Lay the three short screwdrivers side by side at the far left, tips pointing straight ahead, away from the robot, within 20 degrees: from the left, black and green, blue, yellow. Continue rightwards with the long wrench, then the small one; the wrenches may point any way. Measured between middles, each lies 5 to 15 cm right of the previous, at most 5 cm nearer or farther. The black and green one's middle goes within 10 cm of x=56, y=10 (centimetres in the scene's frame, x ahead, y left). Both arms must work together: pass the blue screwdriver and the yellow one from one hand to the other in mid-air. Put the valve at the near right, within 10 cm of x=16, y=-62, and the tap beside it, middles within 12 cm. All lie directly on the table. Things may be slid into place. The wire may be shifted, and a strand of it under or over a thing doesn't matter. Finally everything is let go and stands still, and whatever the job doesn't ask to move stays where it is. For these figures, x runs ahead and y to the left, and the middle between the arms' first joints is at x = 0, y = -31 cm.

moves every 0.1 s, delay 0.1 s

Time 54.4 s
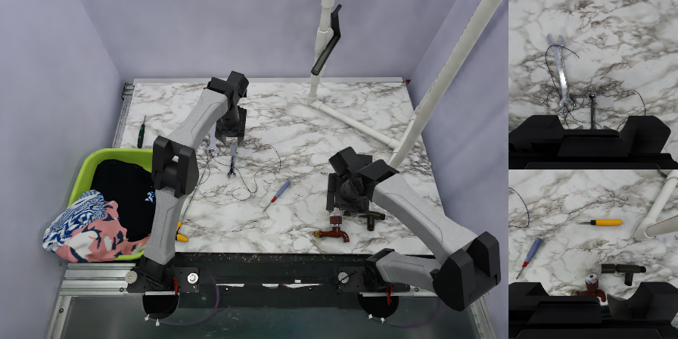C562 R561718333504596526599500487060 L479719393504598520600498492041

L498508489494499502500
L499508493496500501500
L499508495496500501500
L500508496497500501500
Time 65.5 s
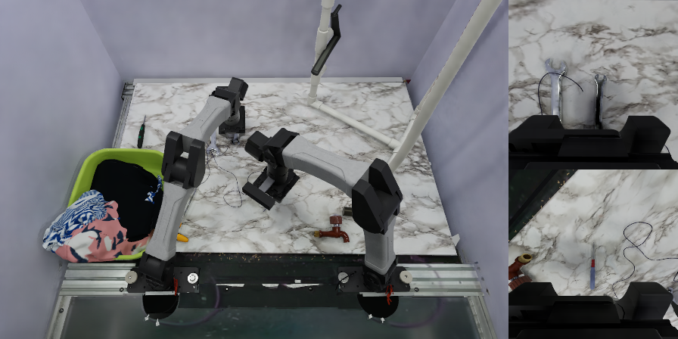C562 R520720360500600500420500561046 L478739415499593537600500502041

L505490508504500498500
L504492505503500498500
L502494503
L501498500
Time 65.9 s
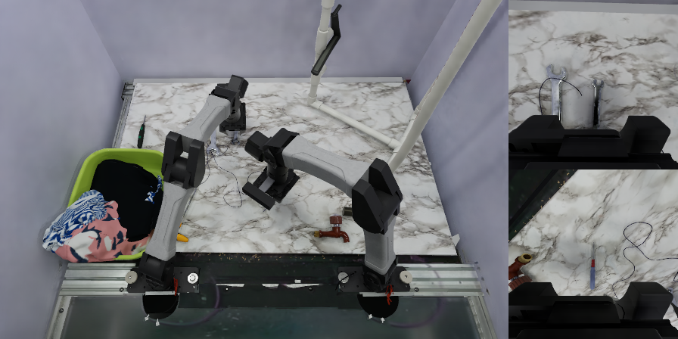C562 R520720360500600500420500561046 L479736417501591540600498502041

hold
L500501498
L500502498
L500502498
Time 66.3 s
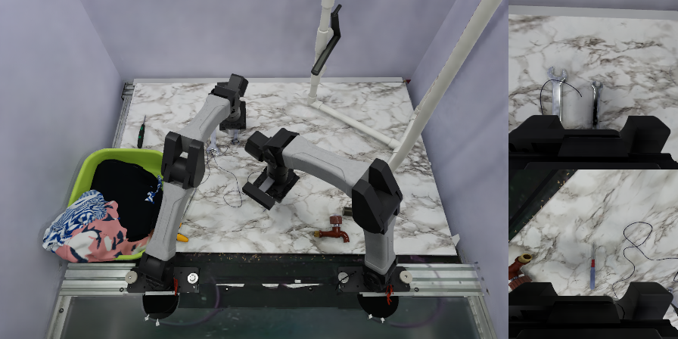C562 R520720360500600500420500561046 L479736418501591541600498502041

L500502497
L500502498
L500502498
L500502498
L500502498
R500507500 L500496498500501500500
R500514500500501501500 L500490499501501499500
R500531500500502500500 L501475499504501498500
R502546499 L501462499507501496500
R503550498499503499500 L502455486507502490500
R501546500 L504454475506504485500
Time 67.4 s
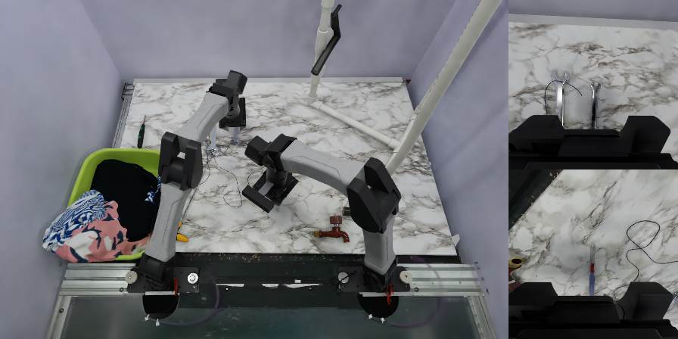C562 R520731359501600499421502561046 L479726416505589545600494501041

R498530502 L506461457503507477500
R497519503502501503500 L511467448501509470500
R498510502502501502500 L514472440499511466500
R501507500 L517472438499512463500
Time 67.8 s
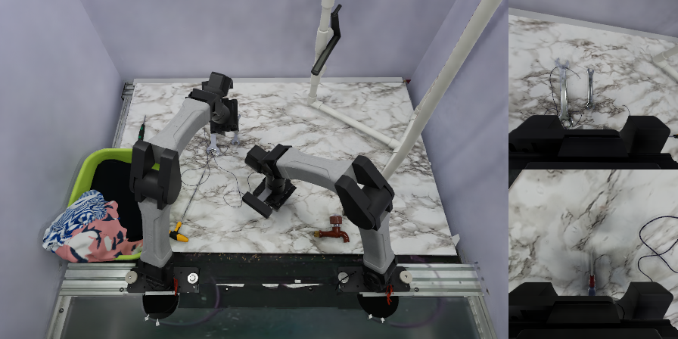C562 R520738360500600500422500562046 L478715400524586544597475496041

R503505498 L520471438500513462506
R504505497 L520469437501513461506
R505506496 L520468439501512462505
R505505496 L519468441501512463500
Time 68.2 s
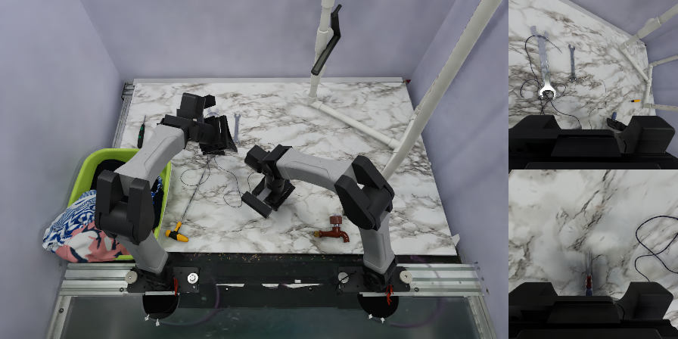C562 R519738361499600501422498562046 L479706374560570538579439488047

R505505496 L516473456501510470500
R503503497 L514479468500509477500
R501501499499501500460 L511487486500506486500
R501501499500500500460 L508495495499504492500
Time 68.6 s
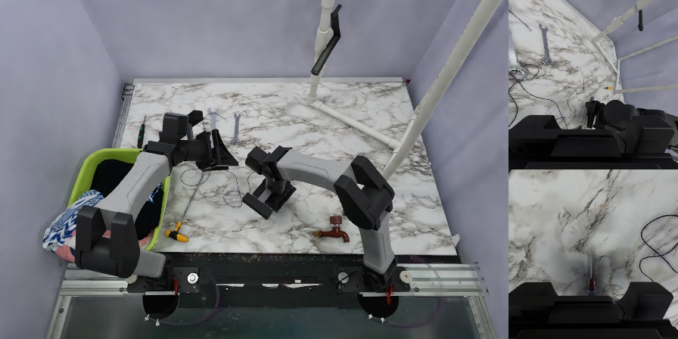C562 R520739360499600501422499563033 L483699361578552533560422481047

R502501499499500499467 L504500500499501495500
R502501498499500499486 L502503500498500497500
R502501499499500499487 L501504500
R502500499499500499487 L501504501
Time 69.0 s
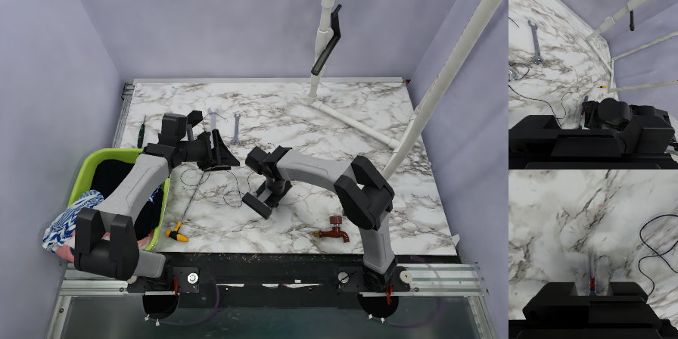C562 R520739360499600501422499563013 L484698361581550533557420480047

R501493500501500501490 L501504501
R500485501502500502490 L501504501
R498467503505501505490 L500504501
R496448505509501508490 L500504501
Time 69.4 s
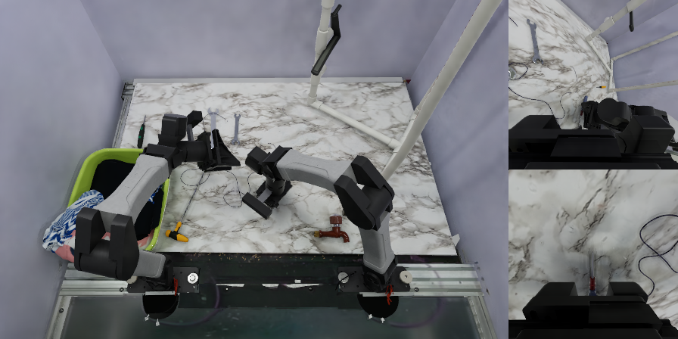C562 R520739360499600501422499563013 L484698361581549533556420481047

R491437508509510515490 L500504501
R485433512509519521490 L500503500
R479444514503533527490 L500502500
R476458514497544532490
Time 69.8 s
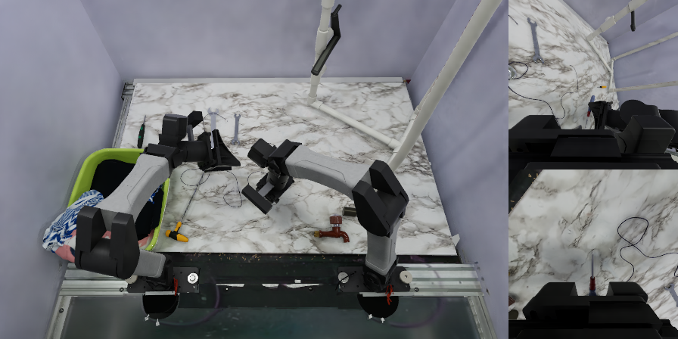C562 R518726361489599507430488570013 L484698361581549532556419481047

R475467514490551535490
R473468515486555538490
R468464515482554540490
R464460516480554542490
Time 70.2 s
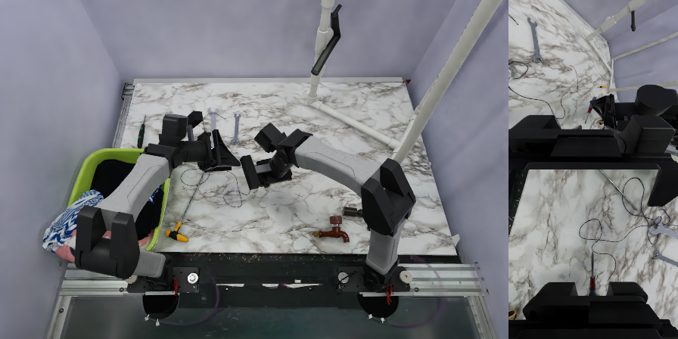C562 R514723363465593507484487598013 L484698361581549532556419481047

R463457516476551542490
R463456515473549543490
R464457513468546543490
R466459511464543542490
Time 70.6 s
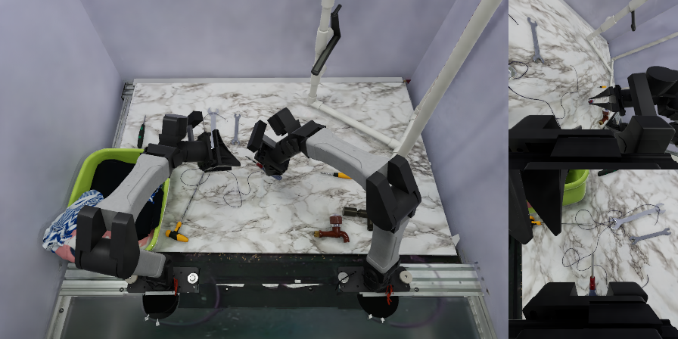C562 R508719367442581509531512594013 L484698361581549532556419482047

R467459509460539542490
R467458510458535542490
R468458510457531541490
R469458511456527540490
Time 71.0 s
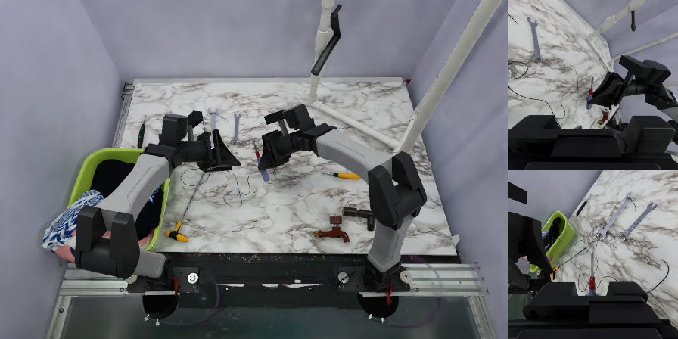C562 R500714370419558511554566552013 L484698361581549532556419482047

R474463511464519533490
R479469510472513527490
R486473508484507518490
R491476506493503512490
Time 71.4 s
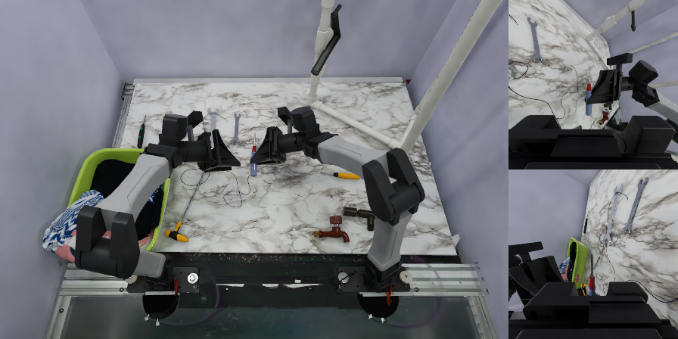C562 R494709371409540511541590515013 L484698361581549532556419482047

R495480505499501508490
R497485505501500506490
R499488504502500504490
R499491504503500503490
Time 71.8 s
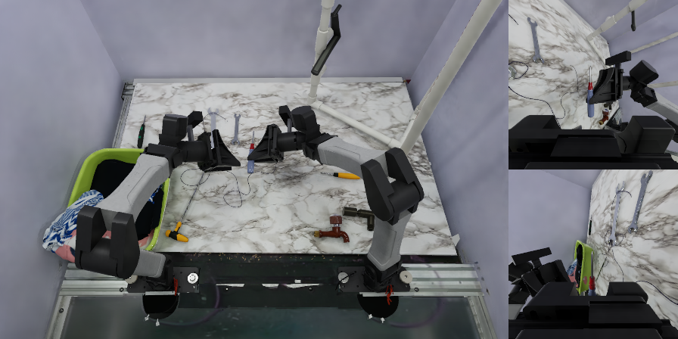C562 R493706372407536511537592512013 L484698361581549532556419482047

R500493503503500502490
R500494503
R500495502
R500496501
